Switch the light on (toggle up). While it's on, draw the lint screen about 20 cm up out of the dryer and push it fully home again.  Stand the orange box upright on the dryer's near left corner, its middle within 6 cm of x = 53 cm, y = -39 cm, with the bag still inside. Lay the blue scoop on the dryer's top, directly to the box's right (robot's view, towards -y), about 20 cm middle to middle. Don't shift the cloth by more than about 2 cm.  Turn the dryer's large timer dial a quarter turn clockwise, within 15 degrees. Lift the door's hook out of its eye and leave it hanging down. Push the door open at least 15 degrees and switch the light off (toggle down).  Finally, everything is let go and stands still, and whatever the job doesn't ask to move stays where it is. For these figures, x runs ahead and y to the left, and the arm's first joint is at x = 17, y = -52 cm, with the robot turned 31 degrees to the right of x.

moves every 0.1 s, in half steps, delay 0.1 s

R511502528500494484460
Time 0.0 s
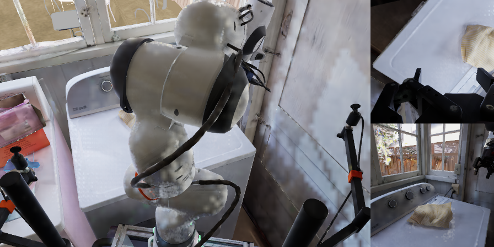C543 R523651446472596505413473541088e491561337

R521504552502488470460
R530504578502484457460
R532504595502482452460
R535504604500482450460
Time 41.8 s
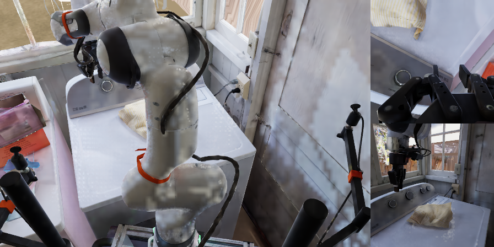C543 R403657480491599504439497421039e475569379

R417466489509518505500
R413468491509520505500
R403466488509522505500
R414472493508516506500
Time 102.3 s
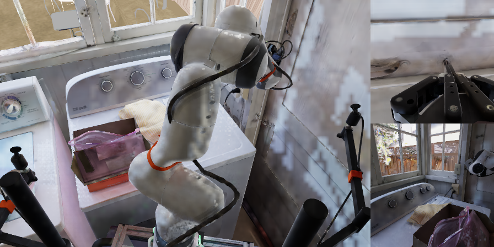C543 R597647514575512565489599495000e512576385

R536502467
R527504481
R526506491
R528506498
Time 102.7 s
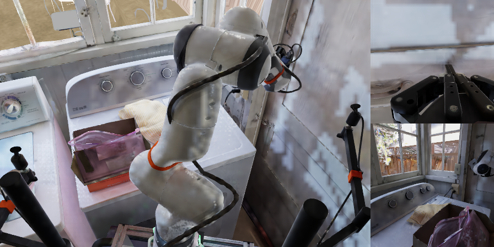C543 R604647510576510564490599496000e513575383

R534508503
R537512506
R550516506
R563518504499502504500
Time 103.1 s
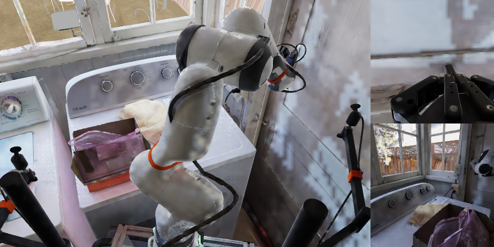C543 R607646510575510565490599496000e515576384

R577522500499504504500
R586524498497506503500
R598528497496506505500
R605528497496506505500
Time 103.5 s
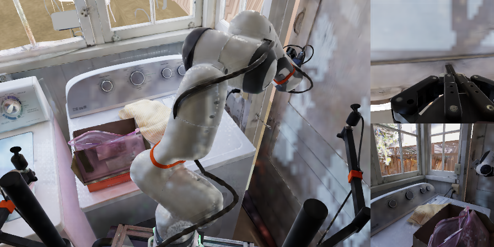C543 R616648510577509563491600496000e518579386

R584524498498504506500
R586526498499506504500
R589526500499506504500
R580524502498504506500
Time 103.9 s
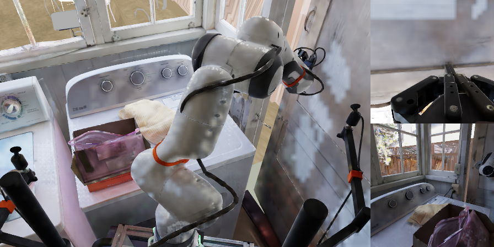C543 R628650509579509561491600496000e524584389

R589526500496504505500
R596528498496504505500
R589526497497504503500
R593528496497506503500
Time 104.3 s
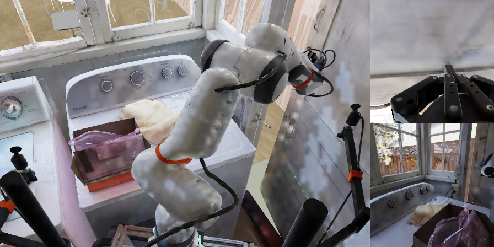C543 R639652508581509559491600497000e529590392

R592528497497506503500
R586526498497504503500
R565522501496504505500
R558520500496504505500
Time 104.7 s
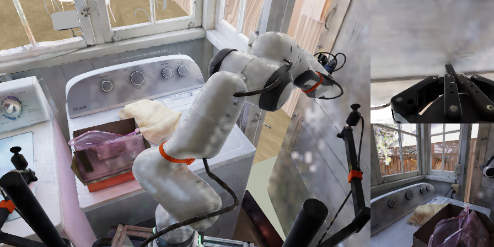C543 R650654508582508556492600498000e534597394

R550516500495502503500
R545514499495502503500
R542514497496504505500
R541516495496504505500
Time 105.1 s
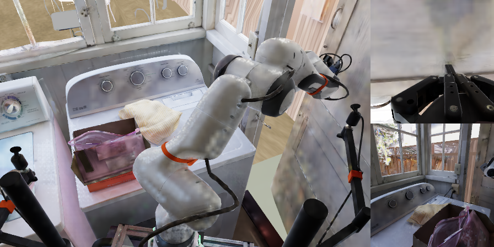C543 R656655508583508556493600497000e538603395

R538516493496504505500
R536516491496504505500
R535516490496504505500
R535514490495504506500
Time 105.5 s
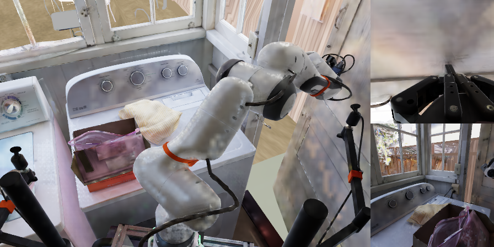C543 R660656508583507555493600498000e539606396

R529514491495504506500e510528506
R523512491496504507500e509522505
R518510492496502505500
R512508495
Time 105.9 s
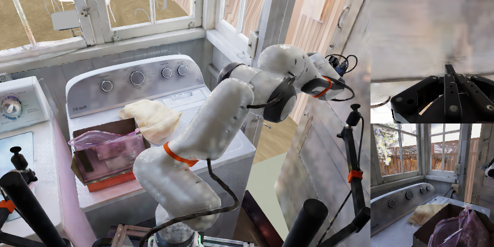C543 R662657508584508554493600497000e540609397

R510508495
R507508495498502506500
R507508495
R507506495
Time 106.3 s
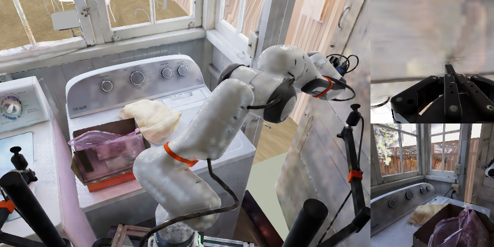C543 R663657508584509554491600496000e541610397

R504506495
R504504495
R503502497
hold
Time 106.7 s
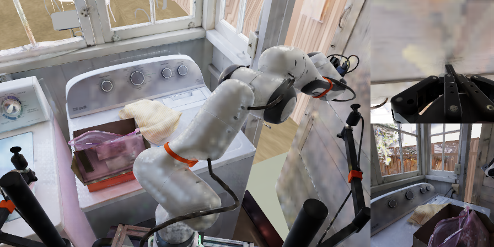C543 R663658507584510554491599496000e541610397

hold
hold
R471494494
R441492489501502498500
R412488486
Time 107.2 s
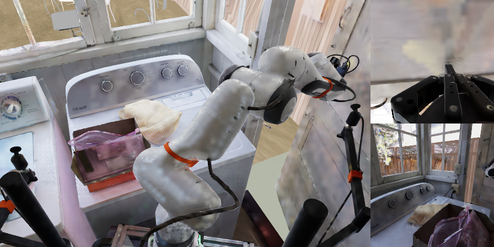C543 R663658507584511553490599495000e541610397

R414482487
R399476482504504498500
R393474474504506498500
R384476467504506498500
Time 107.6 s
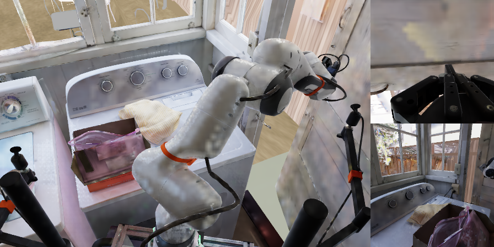C543 R654658508584510553491599495000e536602397

R402480466503506497500
R401478462501506496500
R396476458501506496500
R386476458501506496500
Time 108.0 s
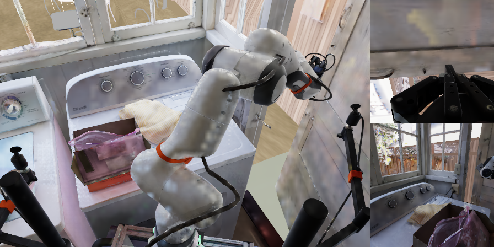C543 R642657507585510552491599496000e529594395

R403476462501504496500
R399474464500504494500
R396474461500504494500
R386474461501506493500
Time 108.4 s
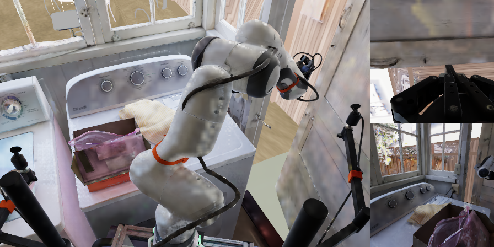C543 R631656505586510550491599496000e522586392

R404476465502504494500
R399474464502504494500
R396474461502504494500
R388472462501504493500
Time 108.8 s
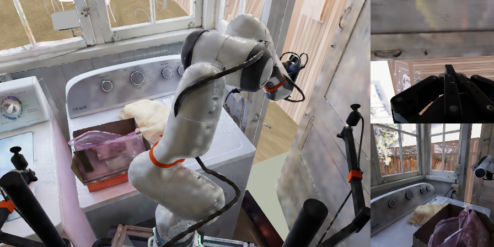C543 R619654504587509549491600497000e517581390

R404474465501504493500
R401472465501504493500
R399470464502504494500
R389470463502504494500
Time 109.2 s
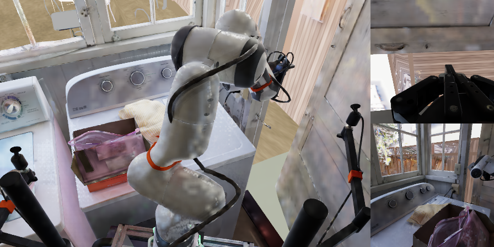C543 R607653502588509547492600496000e511577387

R408472466501504493500
R404470473502504491500
R403470481502504491500
R393470487502504491500
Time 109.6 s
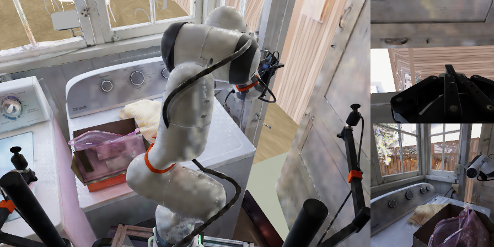C543 R596651502589509546492600497000e506574384

R411474487502502491500
R415472498502502491500
R417472508502504491500
R412468520502506491500
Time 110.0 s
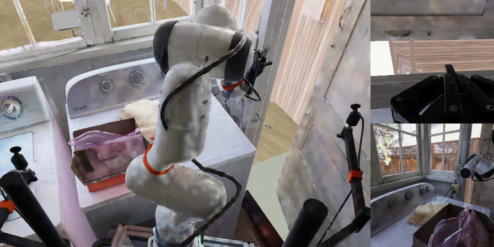C543 R584650504589508545493600497000e503572384

R426472516502504491500
R433472532504504493500
R441474544504504493500
R441476560504504493500
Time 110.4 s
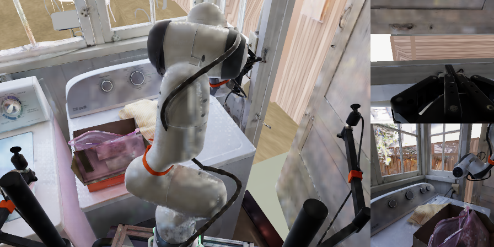C543 R573648508590507543494600497000e500573385

R451482551502504491500
R452486556502504491500
R451486563502506491500
R448484574504506493500
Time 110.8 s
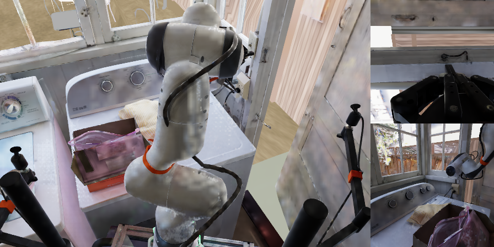C543 R567646517590506542494600497000e499575390

R455484559504506493500
R463486565504506493500
R474486564504506493500
R481484563504506493500e485542548
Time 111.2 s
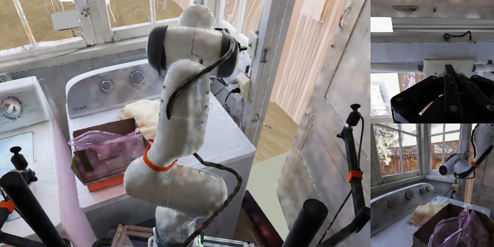C543 R561645527591506541495600497000e498580396

R498486548504504493500e490536539
R513488534504504493500
R520490523502502494500
R521490515502502494500
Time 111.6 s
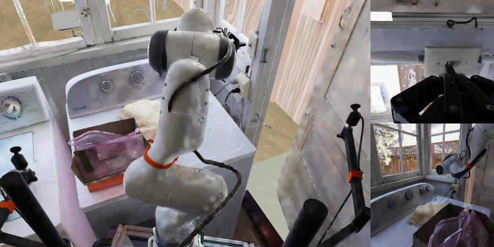C543 R562644534592505539496600498000e498585401

R511490512
R505490512
R502492513
R505492512
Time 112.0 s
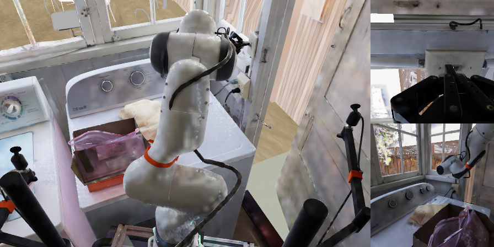C543 R566644535593503538497600498000e499587403

R508492512
R511492512
R505492510
R498492509
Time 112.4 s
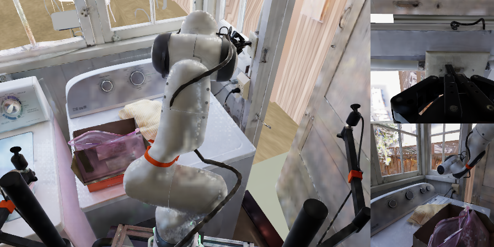C543 R568644536593504537497600498000e500588404

R494492508
R489492507
R489492507
R489492507
R490492505
R490492505
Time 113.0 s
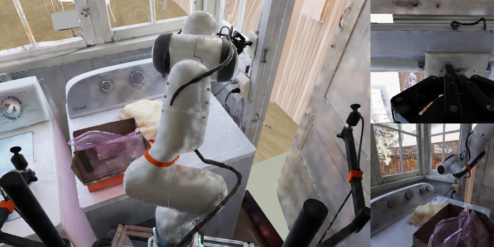C543 R569644536593504538497600498000e500588404

R492494503
R496496502
hold
hold
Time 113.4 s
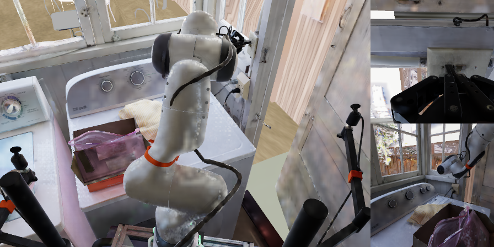C543 R567643537592503539498600498000e500588404

R501498496
R501500496
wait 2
R504502498
R508504499
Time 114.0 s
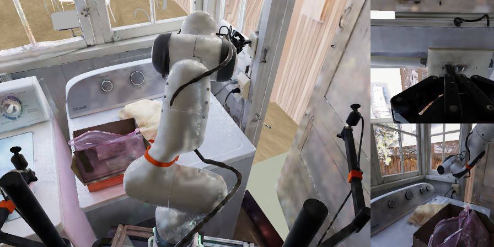C543 R568643537592502539498600498000e500588404

R511510502
R512514505
R509522505
R505524507
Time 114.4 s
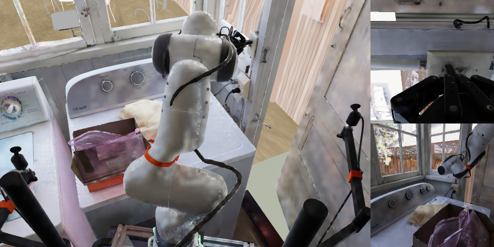C543 R569643537592502539499600499000e500589404

R505528507
R505532507
R506536505
R506538505
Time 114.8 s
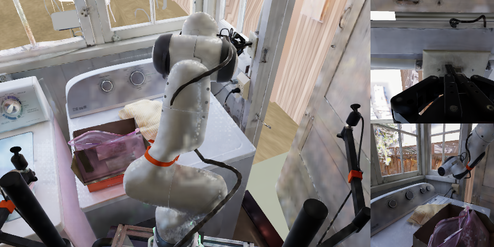C543 R569646537592501539499600499000e500589405

R506536505
R506534505
R506532505
R507532504
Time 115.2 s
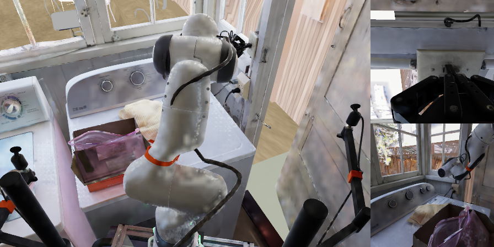C543 R569647537592501540499600499000e500590406

R507532504
R507532504
R502518501
R494504500
R489490498
R483476496
R459476486497502503540
R441480476497504503540
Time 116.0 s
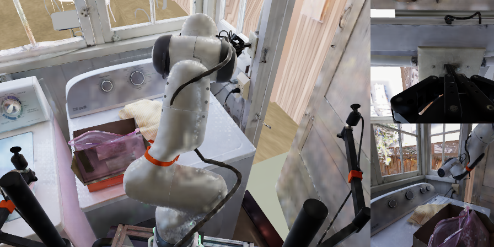C543 R567646538591501541499600500001e499590406

R434488467497504503540
R449494464496506502540
R457498461496506502540
R467498461497508503540
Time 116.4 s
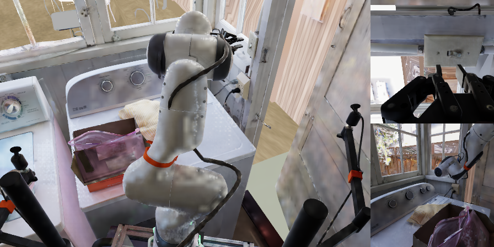C543 R558645538591500542499600500034e496588404

R470498461497508503540
R470496464497508503540
R473496467497508503531
R476496466497508503522
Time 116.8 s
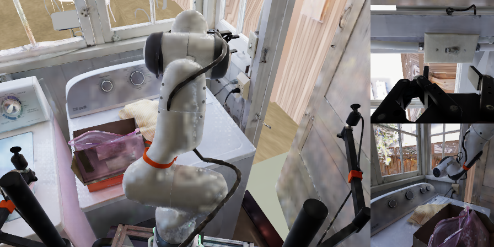C543 R554645536591501542500600500071e495586403

R479498466497508503512
R480498467497506503500
R480498467497506503500
R486496470497508503500
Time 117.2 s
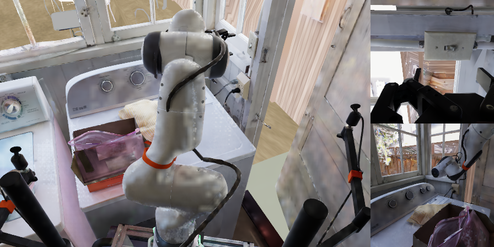C543 R551645535591501542499600499088e494586403

R491496471497508503500
R494496474499508502500
R496496473499508502500
R498498475497506503500
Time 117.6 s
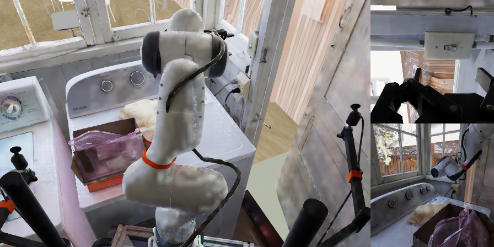C543 R550645535591501542499600499088e493585402

R497498476497506503500
R497496479497506503500
R499496486
R501498493
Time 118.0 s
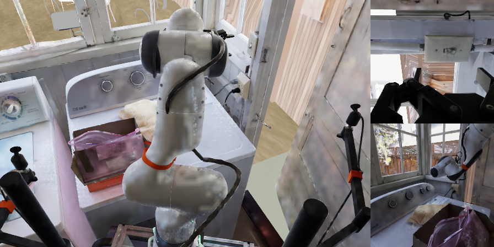C543 R549645532592502540498600500088e493584402

R504500498
R506502500
R504502501
hold
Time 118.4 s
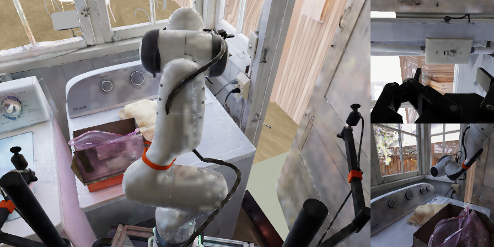C543 R549644531592502539498600498088e493584401

R499502504
R499502504
R499500504
hold
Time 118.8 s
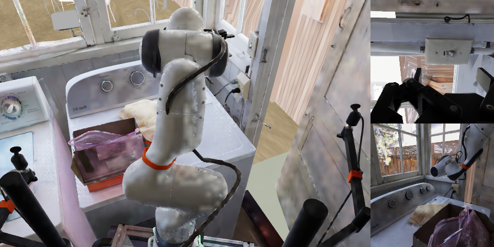C543 R550644531592503539498600498088e493584401

hold
hold
hold
hold
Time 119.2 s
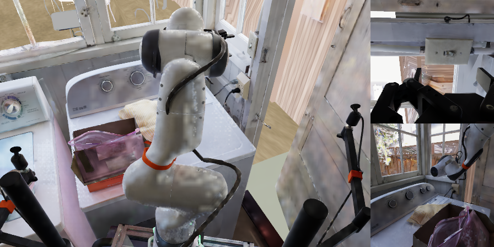C543 R550644531592503539498600498088e493584401

hold
hold
hold
hold
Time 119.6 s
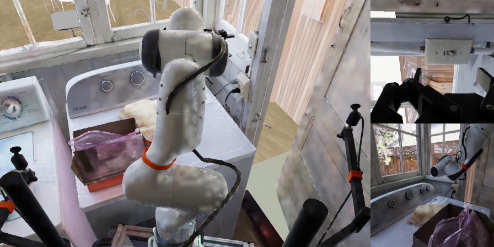C543 R550644531592503539498600498088e493584401

done
